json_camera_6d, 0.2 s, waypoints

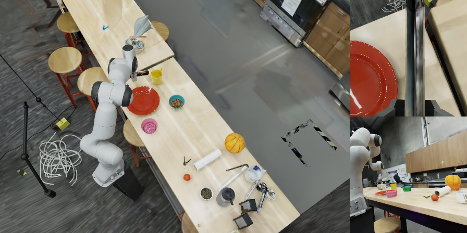R -307 -320 1885, 0 45 89, -18 -88 45, 15. Camera 1684, 0 -45 -89
{"arm": {"position": [-0.307, -0.320, 1.885], "rotation": [-0.983, 0.162, -0.084, -0.183, -0.876, 0.446], "gripper": 0.015}}

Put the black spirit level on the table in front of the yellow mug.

{"arm": {"position": [-0.333, -0.307, 1.894], "rotation": [-0.954, 0.266, -0.140, -0.301, -0.850, 0.432], "gripper": 0.011}}
